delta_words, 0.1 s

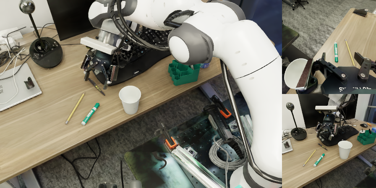R -195 908 715, -33 70 -64, -88 1 47, 88. Camera 1048, -1 80 59, 100 1 0

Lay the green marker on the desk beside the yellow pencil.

R left 1 up 2 tipaway 1 tipleft 1
